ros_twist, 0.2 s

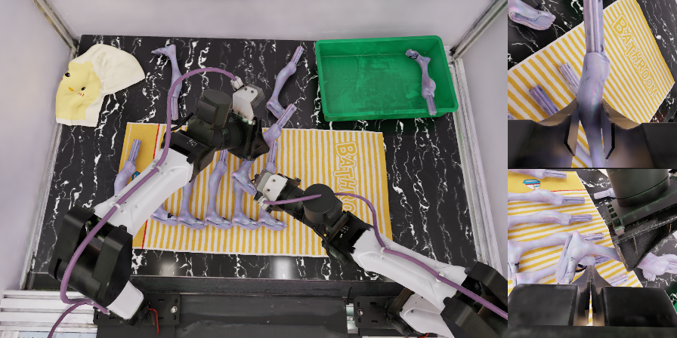R 289 26 146, 57 78 -25, 81 -48 34, 0. L 377 20 126, 38 -72 -58, -58 -67 46, 26. Camera 63 40 911, 31 0 -95, 1 -100 1

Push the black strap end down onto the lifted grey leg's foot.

right_twist: {linear: {x: -0.015, y: 0.017, z: -0.001}, angular: {x: 0.00, y: 0.00, z: 0.00}}
right_gripper: {position: 0.000}
left_twist: {linear: {x: 0.000, y: 0.000, z: 0.002}, angular: {x: 0.01, y: 0.01, z: -0.02}}
left_gripper: {position: 0.000}
